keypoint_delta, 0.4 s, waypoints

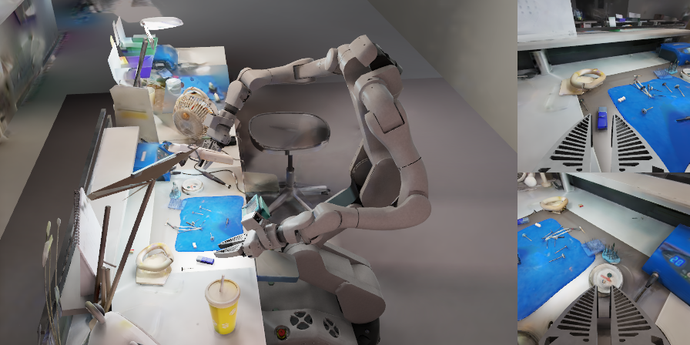R -227 1158 1747, -45 75 -49, -74 0 67, 20. L -127 1175 1261, -82 51 26, 30 0 95, 33. Camera 1246, 0 56 83, 100 0 0

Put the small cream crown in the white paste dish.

done
